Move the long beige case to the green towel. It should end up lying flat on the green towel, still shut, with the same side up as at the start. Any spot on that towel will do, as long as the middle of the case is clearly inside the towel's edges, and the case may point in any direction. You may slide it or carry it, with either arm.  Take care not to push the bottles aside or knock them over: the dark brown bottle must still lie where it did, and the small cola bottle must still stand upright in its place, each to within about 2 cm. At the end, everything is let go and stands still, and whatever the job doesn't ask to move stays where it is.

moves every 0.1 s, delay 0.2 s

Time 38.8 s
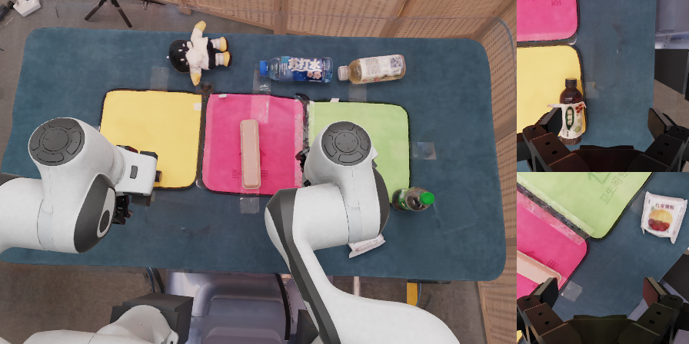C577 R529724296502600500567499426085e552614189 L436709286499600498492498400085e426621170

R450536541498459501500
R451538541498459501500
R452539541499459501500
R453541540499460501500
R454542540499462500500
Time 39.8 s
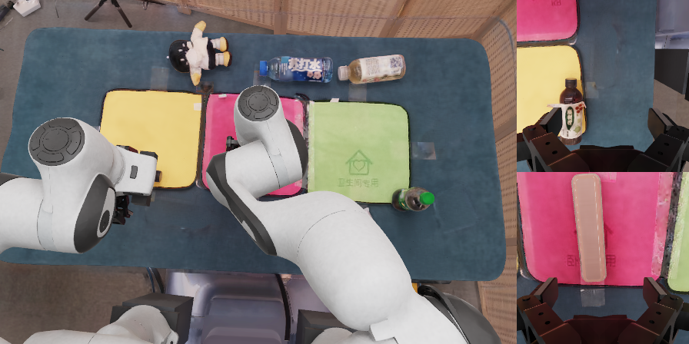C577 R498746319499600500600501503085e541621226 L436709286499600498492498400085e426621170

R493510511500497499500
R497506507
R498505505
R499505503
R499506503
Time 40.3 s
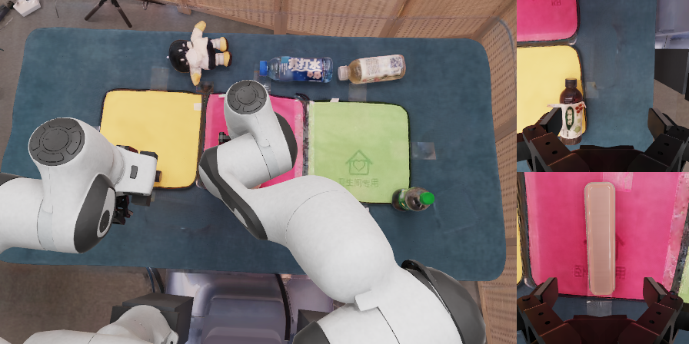C577 R495749322499600500600501505085e538624232 L436709286499600498492498400085e426621170

R498506502
R498505502
R498504502
R499502502
hold
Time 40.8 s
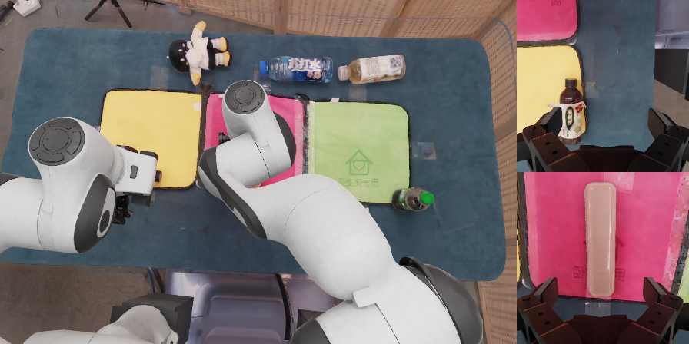C577 R494751322500600499600500506085e538624232 L436709286499600498492498400085e426621170

hold
R501498500
R501498499
R501498499
R501499499
R501499499
R501499499
R501499499
R501499499
R501499499
R501499499
R501499499
R501499499
R501499499
R501512505
R501525511
R501539514
R500552516
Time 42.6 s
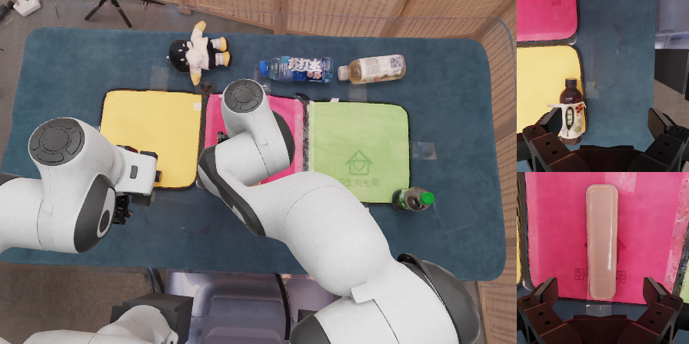C577 R494751323500600500600500507085e537626235 L436709286499600498492498400085e426621170

R499553516
R498554515
R497553514
R497548512
R497543510
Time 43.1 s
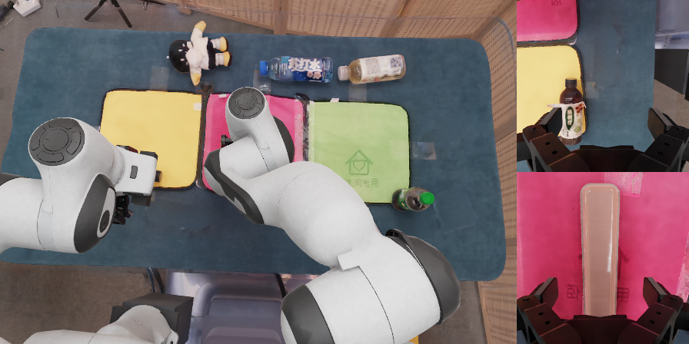C577 R495767326500600500600500508085e535632243 L436709286499600498492498400085e426621170

R497534509
R497526508
R498517508500502500495
R498511508500502500495
R498508507500502500488
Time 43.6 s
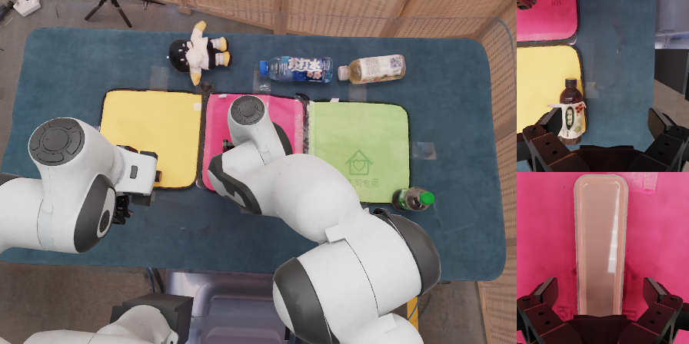C577 R494778326500600499600500508085e533637249 L436709286499600498492498400085e426621170

R498507507500502500493
R498508506500502500487
R499508506500502500494
R499508505500502500489
R499508505500502500495
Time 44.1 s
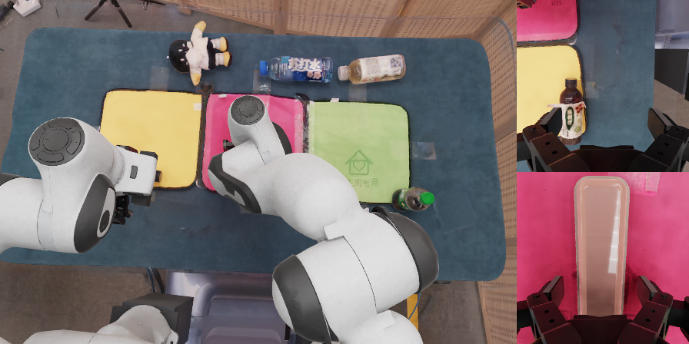C577 R494779327500600500600500508067e533638250 L436709286499600498492498400085e426621170

R499507504500502500460
R499506504500501500460
R499504503500501499460
R500501501500501499460
R500501500500500499460
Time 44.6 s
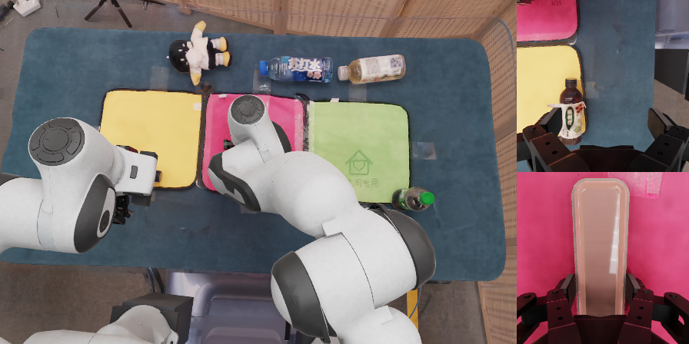C577 R494780328499600500600501507049e533639251 L436709286499600498492498400085e426621170

R500501500500500499460
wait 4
R500493499
R500485499
R500471499
R501458498
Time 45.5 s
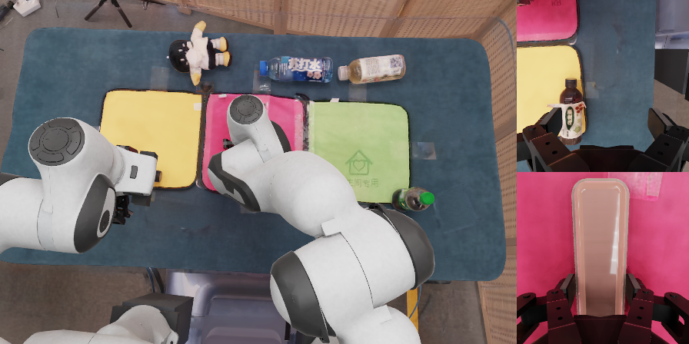C577 R494780328500600500600500507049e533639250 L436709286499600498492498400085e426621170

R501455496
R502455493
R501466490
R501477488
R501486487
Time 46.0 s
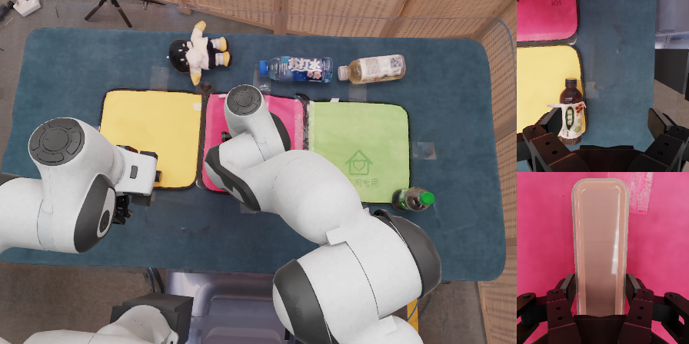C577 R494770331501600501600499506049e533636248 L436709286499600498492498400085e426621170

R501490486
R500490486
R500490487
R501490490
R502492494
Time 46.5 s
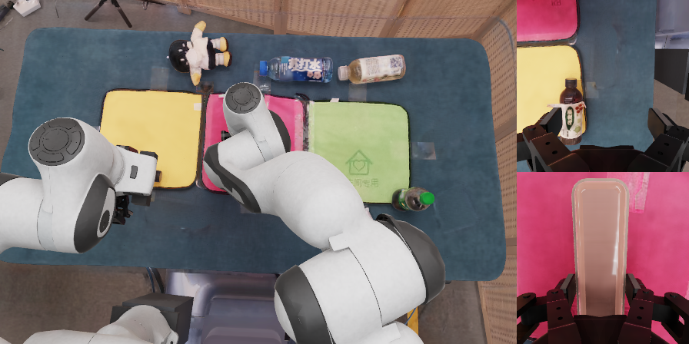C577 R493769330502600500600498507049e534635246 L436709286499600498492498400085e426621170

R502495497
hold
R500502501
R498504502
R498504502
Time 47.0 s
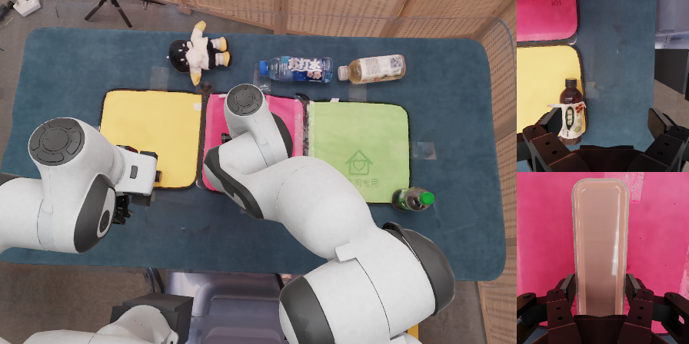C577 R494766327501600500600499506049e535632243 L436709286499600498492498400085e426621170

R498504503
R498504503
R499504503
R499503503
R499503503
R499503503
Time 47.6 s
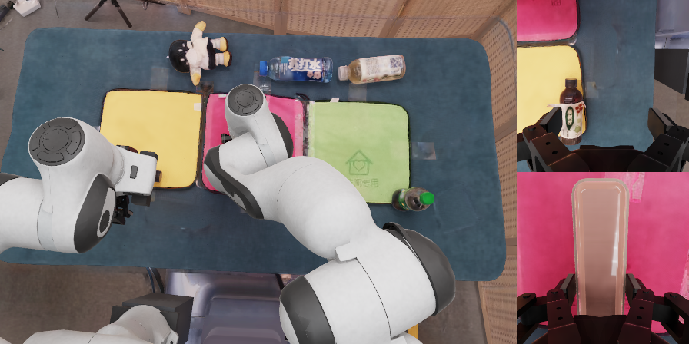C577 R494766327501600500600499507049e535632244 L436709286499600498492498400085e426621170

R498502504
R498501504
R498500504
R499500503
R499500502
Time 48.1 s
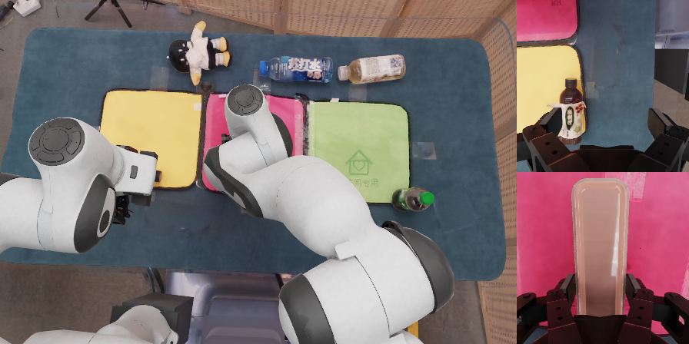C577 R494767327501600499600499507049e535633244 L436709286499600498492498400085e426621170

hold
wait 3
R511497500
R523494500
R542490500
R558487499
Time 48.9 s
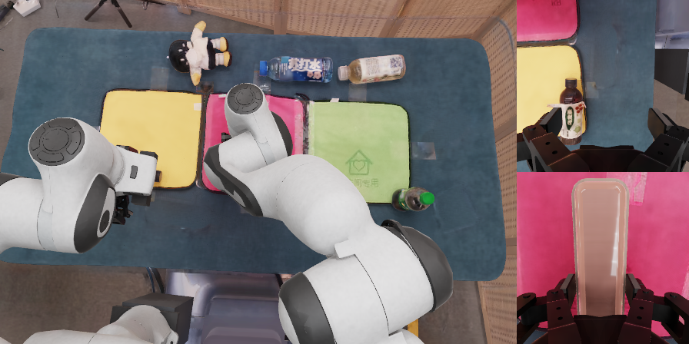C577 R495767329500600500600500507049e536633244 L436709286499600498492498400085e426621170

R575483496
R586480492
R590480489
R589482486
R583485485
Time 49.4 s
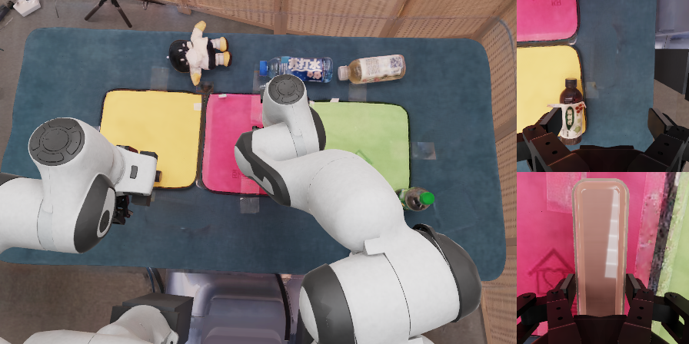C577 R520765333500600499600500507049e544631244 L436709286499600498492498400085e426621170

R577489486
R569492487
R564495488
R555504488
R547511489
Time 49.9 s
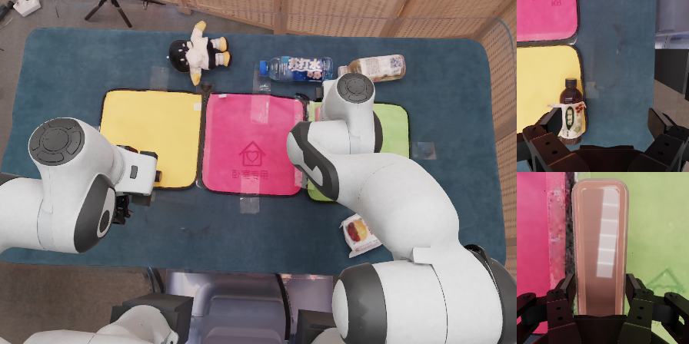C577 R550763333500600499600500507049e553628241 L436709286499600498492498400085e426621170

R534522490
R523531492
R512535494
R506536495
R503531496
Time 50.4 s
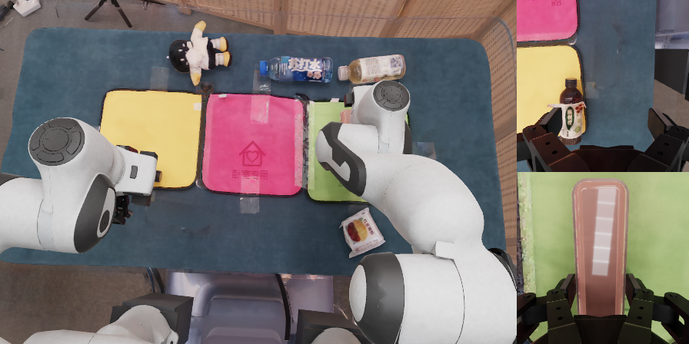C577 R564770332500600500600500507049e558630244 L436709286499600498492498400085e426621170

R503524497
R503516499
R504510500
R504504501
R504501500
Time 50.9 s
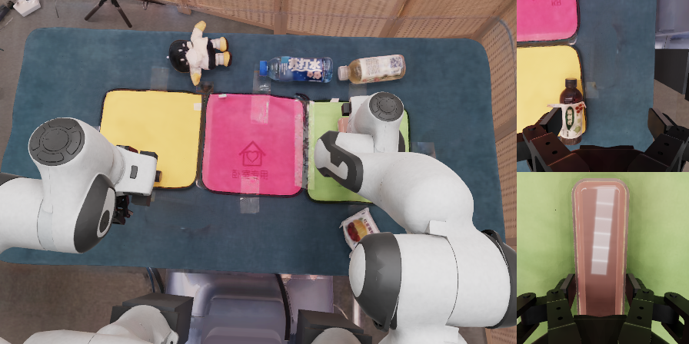C577 R564779330500600500600500506049e559635249 L436709286499600498492498400085e426621170

R504500500
R504499500
R504500500
R504500499
R503500499
R502500499
hold
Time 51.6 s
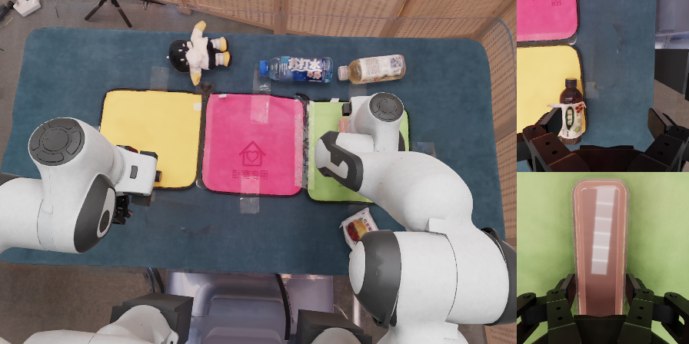C577 R565780331500600500600500506049e559635250 L436709286499600498492498400085e426621170

hold
R500500499500500500536
R500500499500500500536
R500500499500500500536
R499500499500500500530
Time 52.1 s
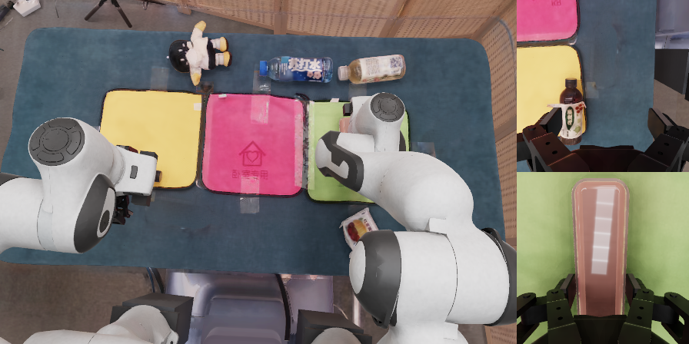C577 R565780331500600500600500506055e559635250 L436709286499600498492498400085e426621170

R499500499500500500517
R499500499500500500505
hold
hold
hold
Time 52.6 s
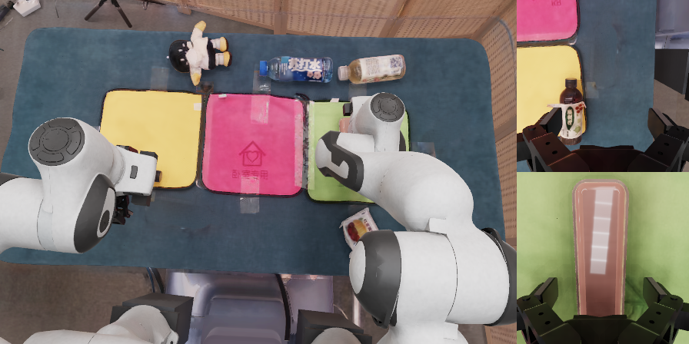C577 R565780331500600500600500506085e559634248 L436709286499600498492498400085e426621170

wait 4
R500492499
R500485499
R500466499
R500448499
R499433497
R499424495
R498433493
R498446491
R498468490
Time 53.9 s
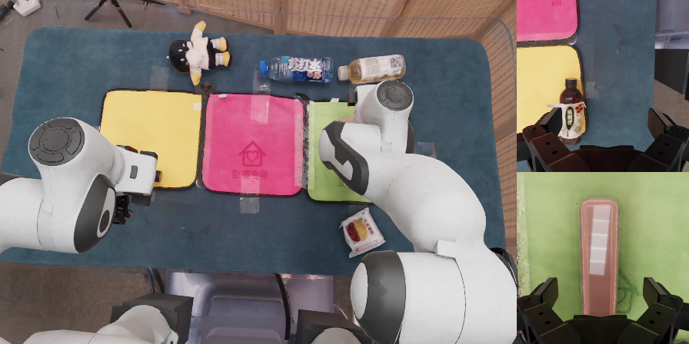C577 R565762333501600501600499507085e558629241 L436709286499600498492498400085e426621170

R498485489
R499494490
R499497491
R499496493
R499495494
